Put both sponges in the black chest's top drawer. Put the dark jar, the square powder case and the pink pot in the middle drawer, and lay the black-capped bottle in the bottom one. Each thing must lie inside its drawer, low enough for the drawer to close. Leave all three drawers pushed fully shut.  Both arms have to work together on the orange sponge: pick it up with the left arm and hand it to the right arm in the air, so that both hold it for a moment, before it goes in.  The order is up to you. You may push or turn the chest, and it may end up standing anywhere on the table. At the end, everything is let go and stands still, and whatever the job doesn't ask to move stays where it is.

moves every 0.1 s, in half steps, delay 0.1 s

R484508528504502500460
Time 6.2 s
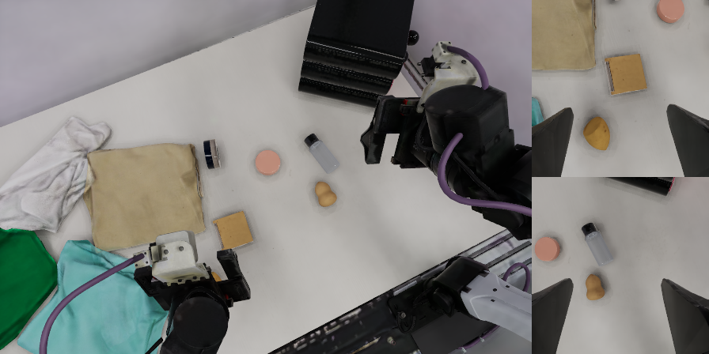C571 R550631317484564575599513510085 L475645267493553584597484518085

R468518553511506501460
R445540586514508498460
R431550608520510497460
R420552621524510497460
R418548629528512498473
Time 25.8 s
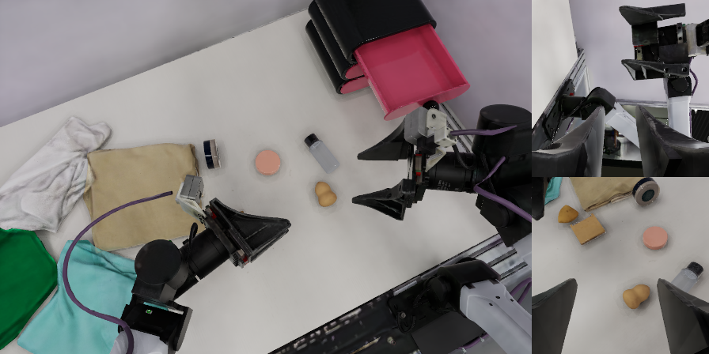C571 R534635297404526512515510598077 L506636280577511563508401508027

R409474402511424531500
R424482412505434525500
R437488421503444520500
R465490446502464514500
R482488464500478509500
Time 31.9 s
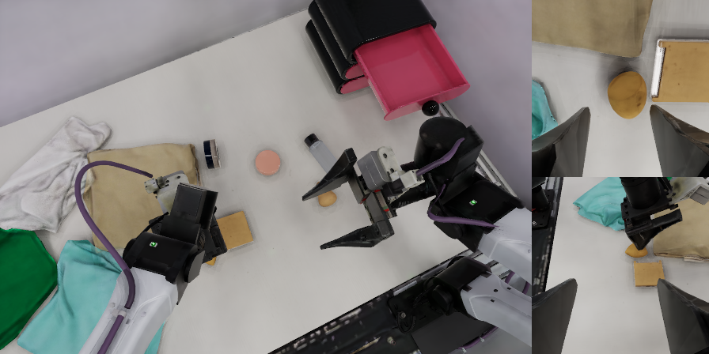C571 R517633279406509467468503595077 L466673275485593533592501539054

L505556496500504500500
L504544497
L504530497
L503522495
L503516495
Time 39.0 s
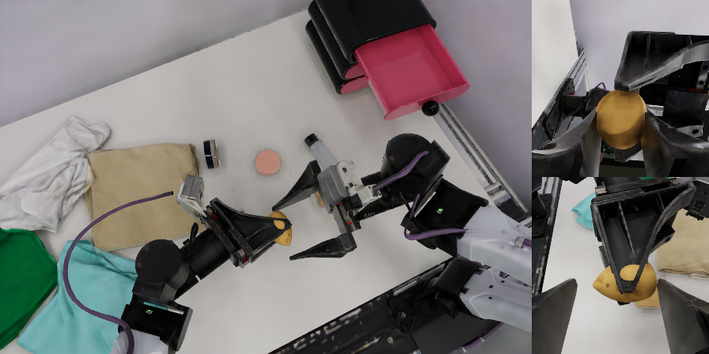C571 R504634274407510466466502594077 L506636280577511562508401508031

R484492510
R491490513501506503500
R493490510
R493492510499504502460
R493492510499504502460
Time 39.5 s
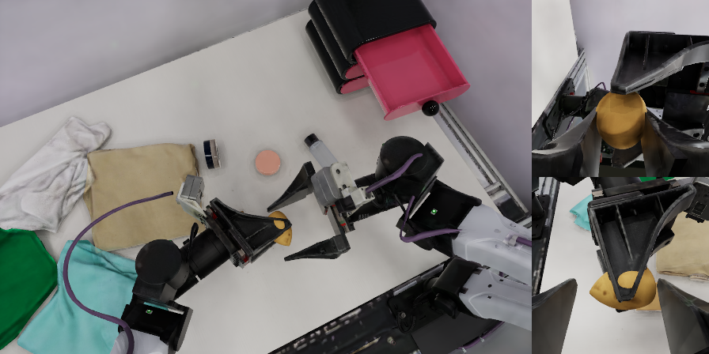C571 R503634274406510467467502594072 L506636280577511562508401508031

R494492508499502502471
R497492501499500502491 L498500504
R497492501499498502491
R498490499501498503491
R498490499
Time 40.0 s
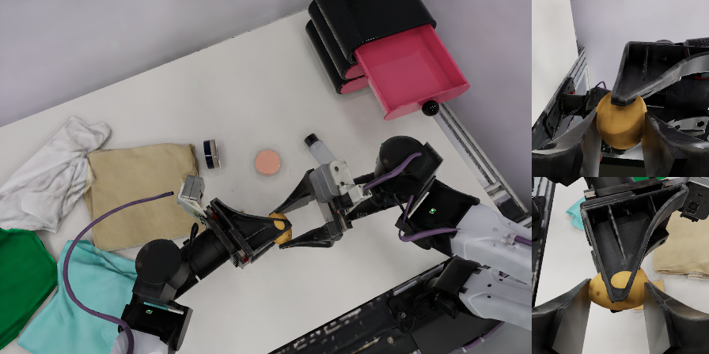C571 R502634275406510469469503595047 L506636279577512562508401508031

R498492499
R498492499
R498492499
R499492497
R501492498
R501492498
R501492498
R501492498 L502498501501500498533
R501492498 L502500501501500498533
R501496498 L500500500500500500525
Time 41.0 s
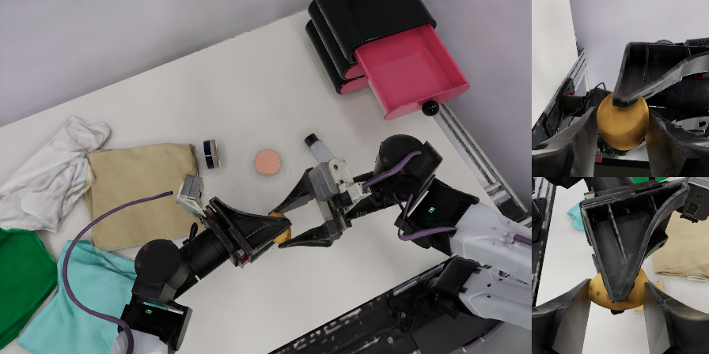C571 R502633275406509468468502595047 L506636280577511563508401508050

R503508499
R504514500
R504514500
R504514500
R504514500
R503514499
R503514499
R502514501498502495490
R502514501 L475502474497504501500
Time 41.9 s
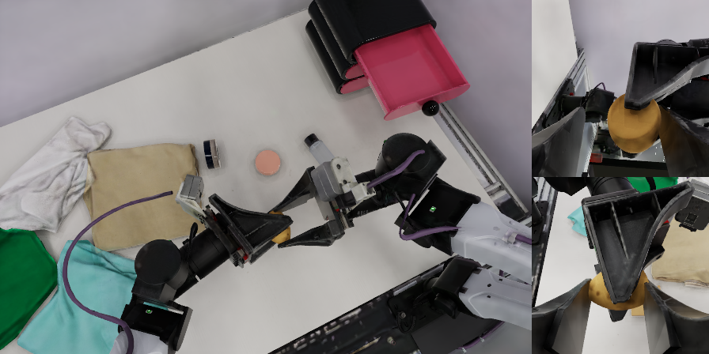C571 R502632275406508467467501594047 L506636280577511563508401507063

R502510501 L450504448497506501500
R528506515496506494490 L407506423496502507500
R557504529492510489490 L372502407495498513500
R580502568488528480490 L355498406497492519500
R589504597483544471490 L354506403496492521500
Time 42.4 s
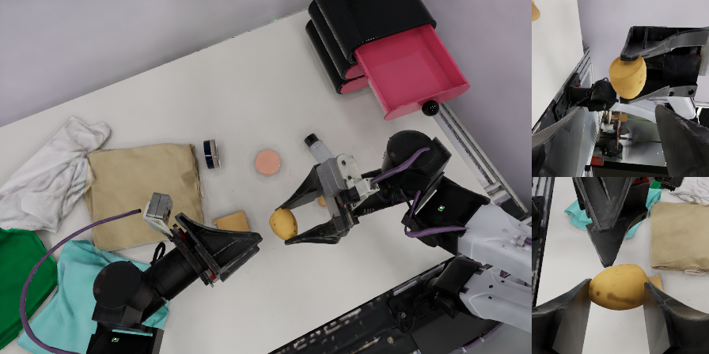C571 R506633279405512473473504596047 L491634272574513566510401507063

R587504614481554468490 L361520402491492522500
R583494623482558466490 L368532403487494520500
R586496630482562466490 L382530410486494518500
R587500632480564465490 L393516418491496513500
R590506636478566464490 L417500437495498509500
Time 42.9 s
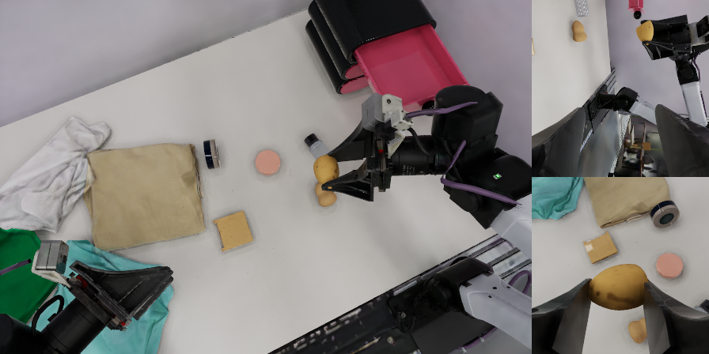C571 R523633302404528508512515598047 L459633259558522578524403509063

R593508635479566462490 L436492449497498505500
R596504637478566460490 L474498462
R600502639479564458490 L497500471496508494500
R603500641475564456490 L514500478499510493500
R608502641475564456490 L513496484500508491500
